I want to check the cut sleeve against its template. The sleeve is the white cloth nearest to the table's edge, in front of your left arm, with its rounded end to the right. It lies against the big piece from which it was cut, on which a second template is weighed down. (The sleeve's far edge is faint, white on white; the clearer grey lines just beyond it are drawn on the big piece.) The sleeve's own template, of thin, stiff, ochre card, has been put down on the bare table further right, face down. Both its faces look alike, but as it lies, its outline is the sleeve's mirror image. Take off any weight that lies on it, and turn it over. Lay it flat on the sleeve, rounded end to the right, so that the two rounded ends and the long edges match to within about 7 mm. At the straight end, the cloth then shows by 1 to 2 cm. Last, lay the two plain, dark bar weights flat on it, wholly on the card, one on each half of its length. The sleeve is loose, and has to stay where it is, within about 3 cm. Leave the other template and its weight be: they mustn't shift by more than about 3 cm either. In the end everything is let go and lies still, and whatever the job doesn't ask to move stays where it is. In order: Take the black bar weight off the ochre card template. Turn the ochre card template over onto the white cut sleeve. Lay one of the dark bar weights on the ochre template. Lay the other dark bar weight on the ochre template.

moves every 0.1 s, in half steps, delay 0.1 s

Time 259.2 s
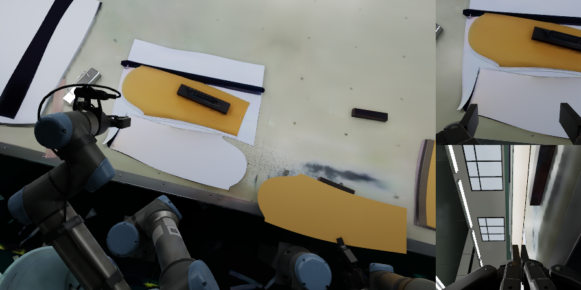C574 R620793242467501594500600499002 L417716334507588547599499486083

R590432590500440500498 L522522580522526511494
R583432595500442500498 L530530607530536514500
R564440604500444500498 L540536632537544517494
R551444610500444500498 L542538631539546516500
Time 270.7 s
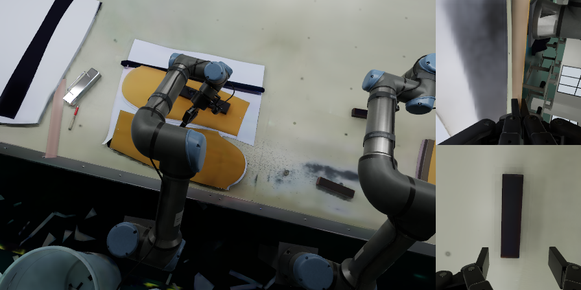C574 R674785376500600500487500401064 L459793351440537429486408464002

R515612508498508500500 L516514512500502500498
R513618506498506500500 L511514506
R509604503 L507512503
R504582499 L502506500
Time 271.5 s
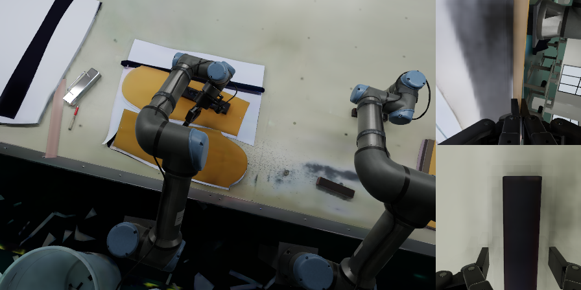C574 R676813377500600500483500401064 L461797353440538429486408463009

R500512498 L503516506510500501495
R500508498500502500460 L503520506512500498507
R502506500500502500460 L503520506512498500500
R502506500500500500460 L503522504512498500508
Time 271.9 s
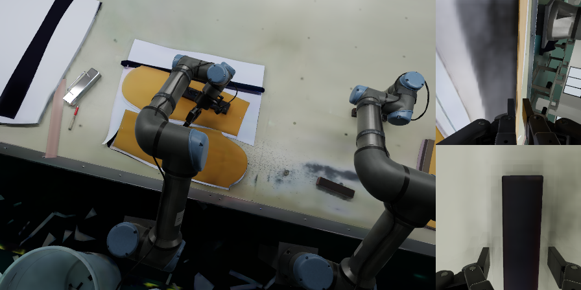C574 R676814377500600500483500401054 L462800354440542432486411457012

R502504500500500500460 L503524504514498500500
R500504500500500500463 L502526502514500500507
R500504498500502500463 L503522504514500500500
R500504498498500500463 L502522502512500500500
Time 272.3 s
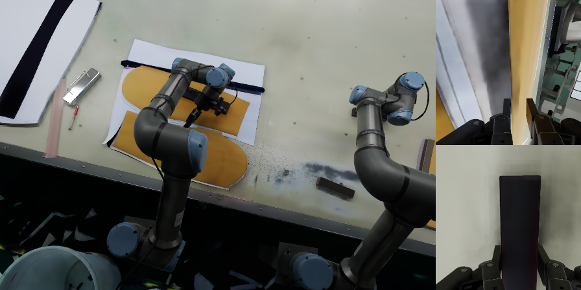C574 R676814377500600500483500401038 L462805355441548435487415449021

L502520502512500500500
L502520502510500501500
R500504498 L502516502508500501500
L500508502
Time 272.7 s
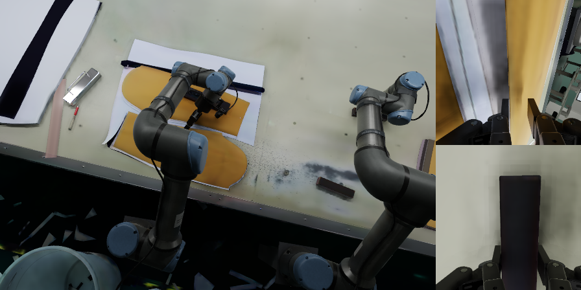C574 R677814377500600499483499401038 L462809356441552438487418444021

L500502500
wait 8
L500500498
L499500496
L499500494
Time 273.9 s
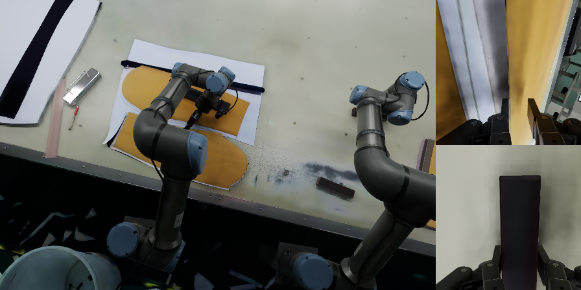C574 R677814377500600499483499401038 L462810355441552439487419443021

L499500494
L499500496
hold
hold
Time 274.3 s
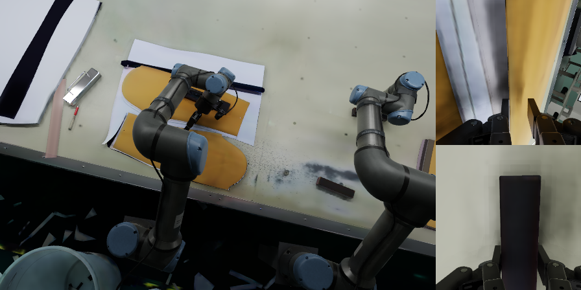C574 R677814377500600499483499401038 L462810355441552439487419443021

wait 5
L502500502
L503500506
L504500514
L503502520
L504498526
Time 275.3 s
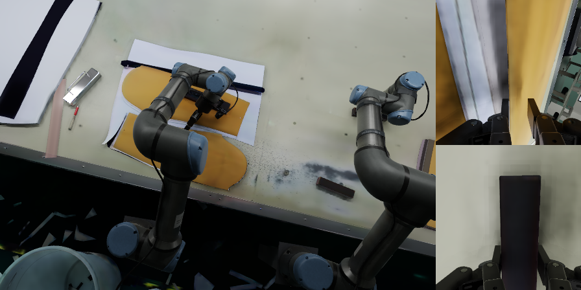C574 R677814377500600499483499401038 L463809356441553439487419443021

L504494528
R500484498 L502470524
R500462498 L501452520
R498416500 L496430515500500498500
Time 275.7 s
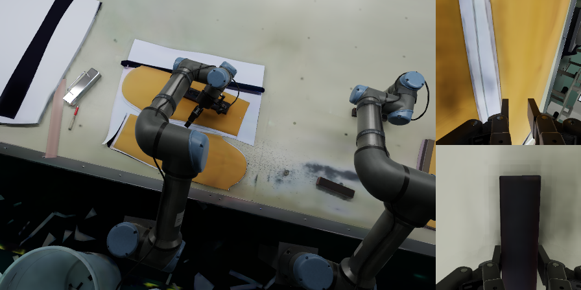C574 R676813376499600498483498401038 L464805360441552439487419443021

R497376505 L494420515504498497500
R469380495 L472396514511494494500
R441402486502502500490 L454380519519490491500
R399444473 L432370518524486486500
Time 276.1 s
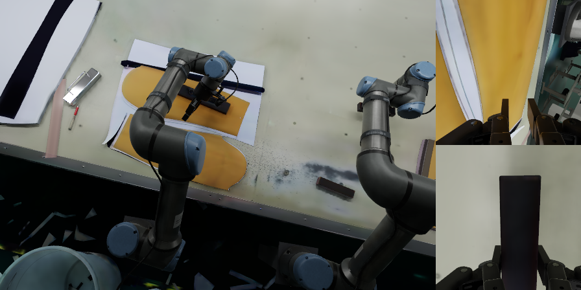C574 R671795375499600498483498401038 L460787363444558440486423438021

R378468468502504500490 L426376517526486486500
R357490461 L408390508526484486500
R357488463504504499490 L397400501526486486500
R357490461502504500490 L383422489524486486500
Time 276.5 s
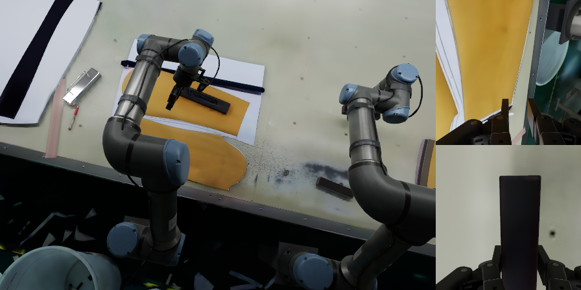C574 R648792368499600498481498402038 L444766365456572446487436425021

R356492459 L378434484524486486500
R355492461502504500490 L365450476524486486500
R354492459 L356452473526486486500
R355492461502504500490 L350456468526486486500
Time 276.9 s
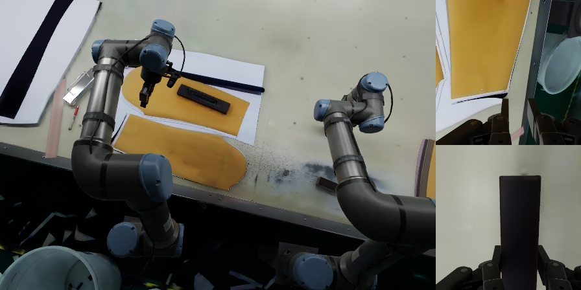C574 R621791360500600499479499402038 L420755362467583456488450414021

R356492459 L352458468524484486500
R357494461502504500490 L350460468524486486500
R356494459 L350460468525486488500
R357494461502506500490 L350458468527486488500
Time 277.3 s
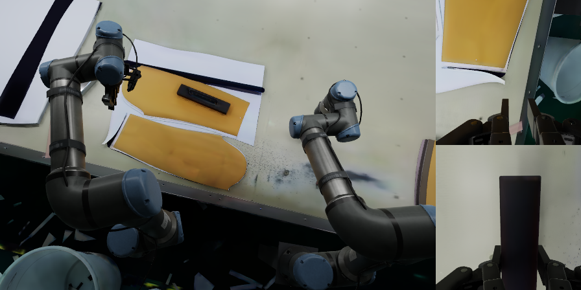C574 R598791353500600498477498403038 L397749357477591466493463407021

R355492461 L350458468524486486500
R367494465 L350458468526486486500
R380494467502502500490 L349458466524486486500
R416494476 L350458468526484486500
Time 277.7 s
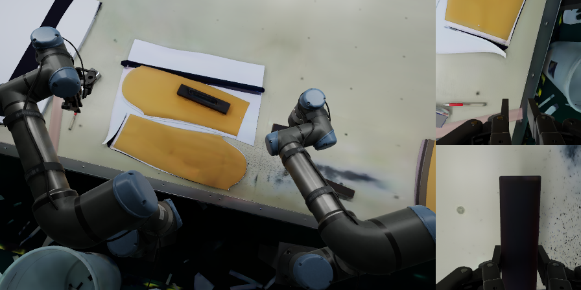C574 R573791346500600498475499403038 L369741351487597479499479402021

R441494485 L348458468524486486500
R475496494 L362460472525488488500
R488496498 L375464474521488491500
R498494502 L411476483515492492500
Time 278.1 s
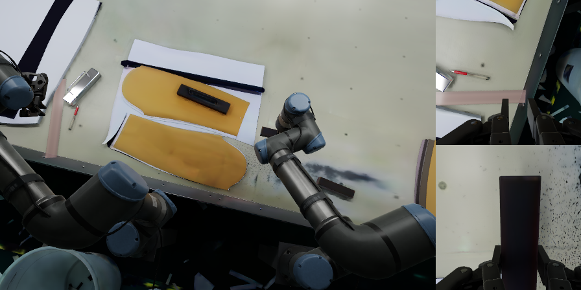C574 R563791343500600499474499403038 L343733345496600494506494400021

R498494502 L435484487509494495500
R498494502 L473494494
R498496502 L487498496
hold
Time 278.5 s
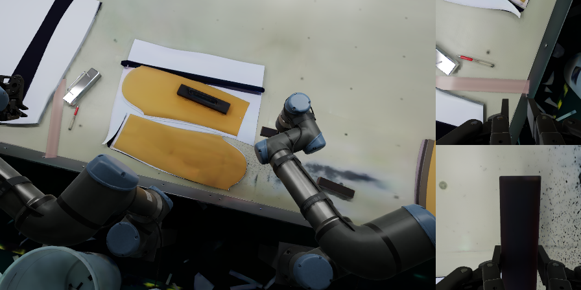C574 R563791343500600499474499403038 L333730343499600500510500400021

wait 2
R484500486
R470502472
R437508441
R415512420
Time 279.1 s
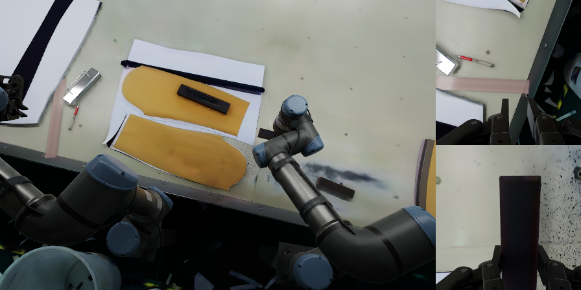C574 R558791339500600500474500403038 L333730343499600500510500400021

R396514400500498500490
R394512399500496500490
R392512397
R392514397500496500490
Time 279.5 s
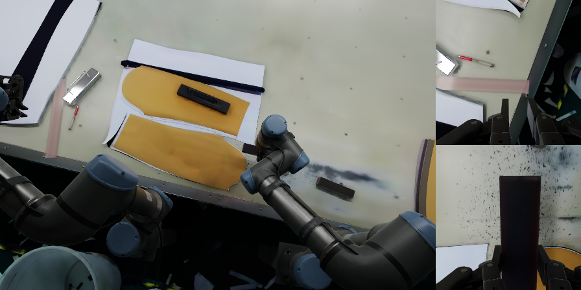C574 R539793321500600500476500403038 L333730343500600500510500400021

R392514397
R392514397
R392514399500498500490
R392514397
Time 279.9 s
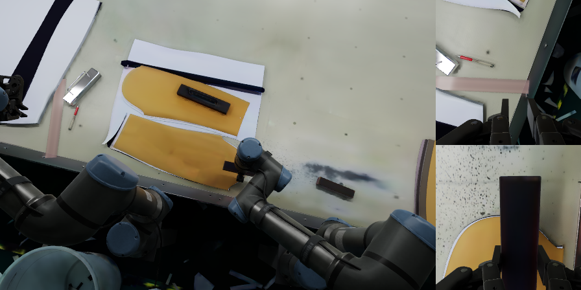C574 R521795304500600500477500403038 L333730343500600500510500400021

R398518402498496500490
R406522409
R434550435
R457576458
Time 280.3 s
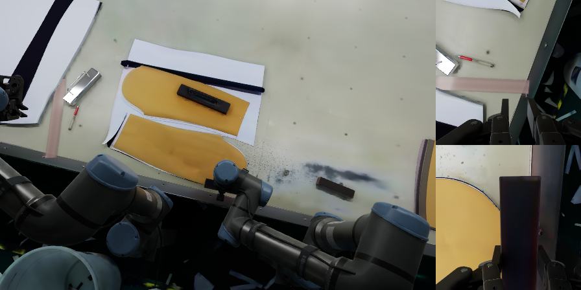C574 R502798287499600499479499402038 L333730343500600500510500400021

R487580482
R497564490
R504542499
R504530499
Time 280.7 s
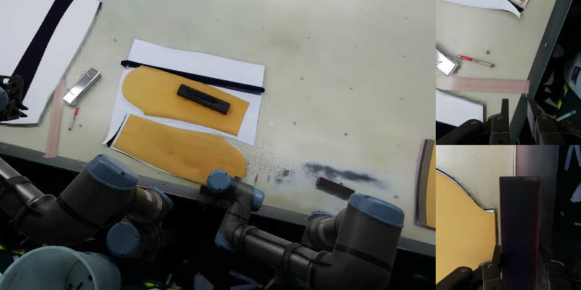C574 R499810284499600499479499402038 L333730343500600500510500400021

R502518500
R504514499
R502510500
R504508499
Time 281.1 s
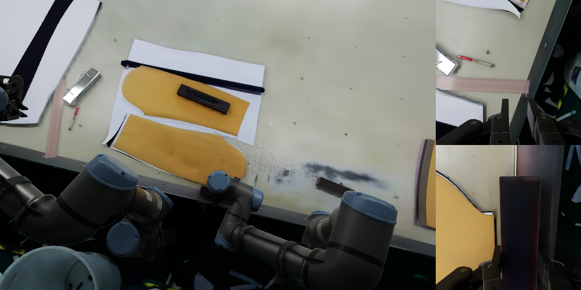C574 R499813284500600499479499402038 L333730343499600500510500400021

R504506499
R504504499
R502504500
R502504498
R502504498
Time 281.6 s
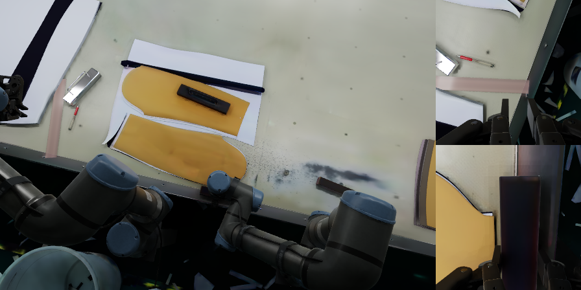C574 R499814284500600499479499402038 L333730343499600500510500400021

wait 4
R500502500
hold
R500504500
hold
hold
R502504500
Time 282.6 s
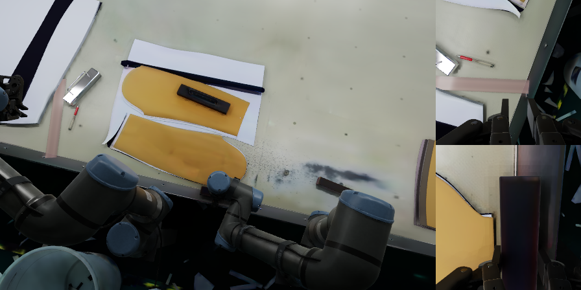C574 R499814284500600499479499402038 L333730343499600500510500400021

R502504500
R500500500
hold
hold
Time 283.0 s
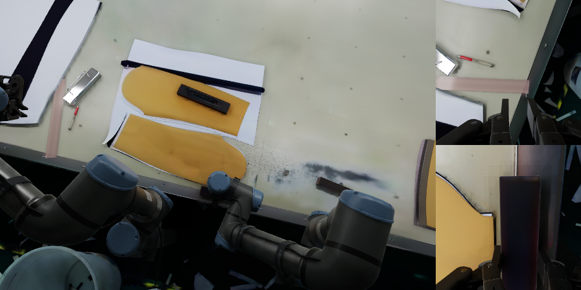C574 R499814284500600499479499402038 L333730343499600500510500400021

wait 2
R500498502
R500496502
R499496506
R499496510
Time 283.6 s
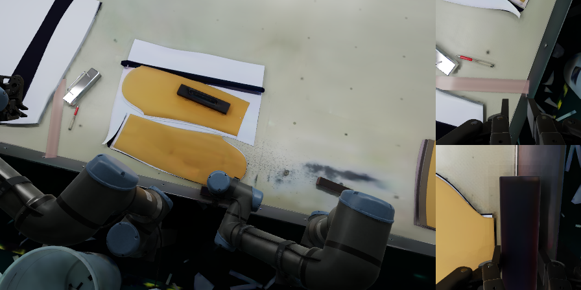C574 R499814284500600499479499402038 L333730343499600500510500400021

R500498512
R501500508
R501500504
hold
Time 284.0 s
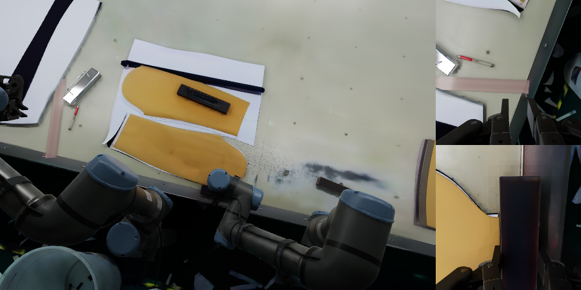C574 R499814285500600499479499402038 L333730343499600500510500400021

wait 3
R499498504
R501498506
R501498510
R503502510
R501502508
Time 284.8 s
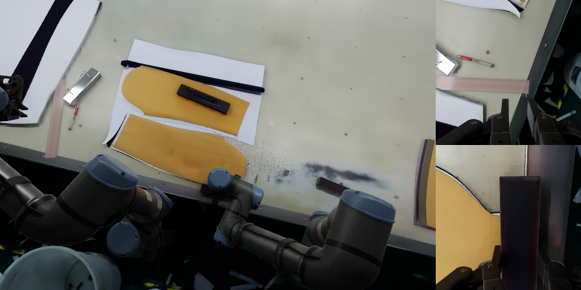C574 R499814287500600499479499402038 L333730343499600500510500400021

hold
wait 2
R499496496
R499490494
R499448496
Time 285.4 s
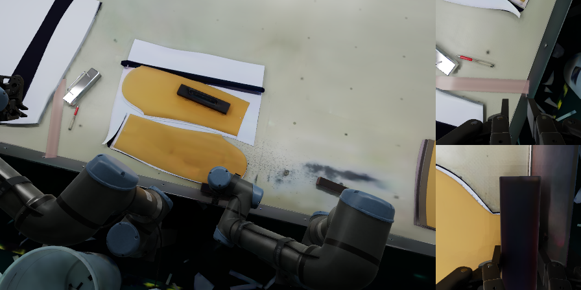C574 R499813287500600499479499402038 L333730343499600500510500400021

R498408500
R479404535504500501490
R466434568506500501490
R447472609510500499490
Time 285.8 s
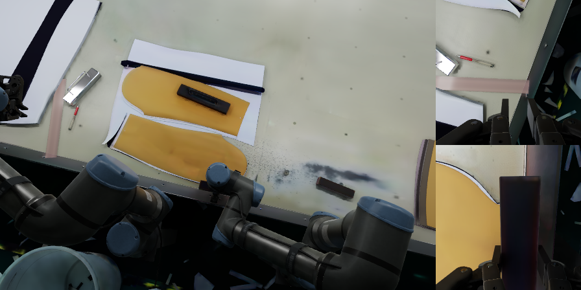C574 R496799292500600501479501402038 L333730343499600500510500400021

R443490622510500499490
R437500633510500497490
R437500635510500499490
R435500633510498497490
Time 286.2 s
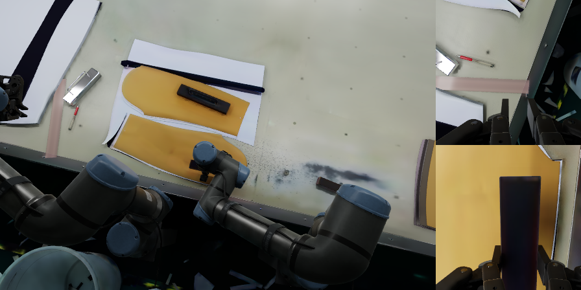C574 R487798312501600506479506402038 L333730343499600500510500400021

R437502633510498499490
R437500633510500497490
R439500634510500499490
R437500633512500496490
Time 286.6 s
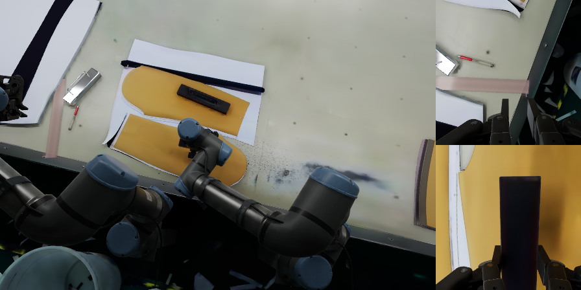C574 R475798337502599512480512403038 L333730343499600500510500400021

R437502633512500496490
R441508620510500497490
R451518606508500499490
R471546563
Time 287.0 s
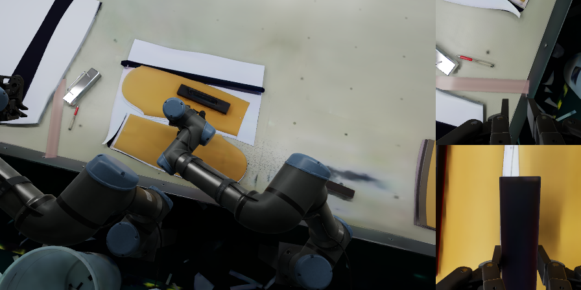C574 R463798360503598519480519404038 L333730343499600500510500400021

R487568532
R499564506
R500546502
R500524500
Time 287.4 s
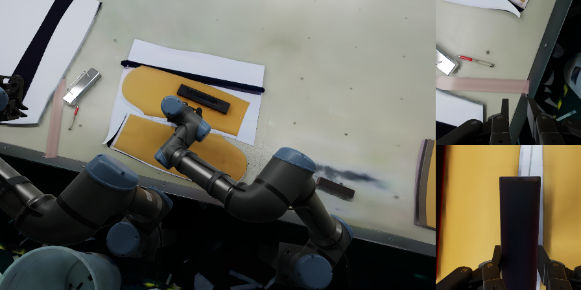C574 R461808366503598520480520404038 L333730343499600500510500400021

R500520500
R500510500
R500506500
hold
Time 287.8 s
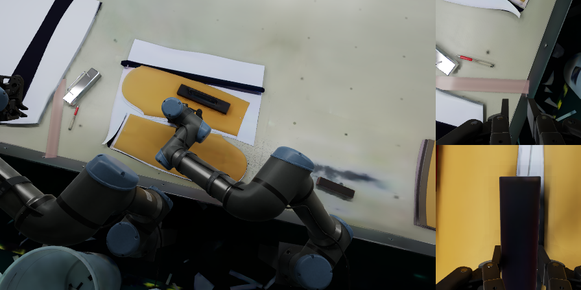C574 R461812366504598520480520404038 L333730343499600500510500400021

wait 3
R500502500
R500504500
R500506500
R500506500
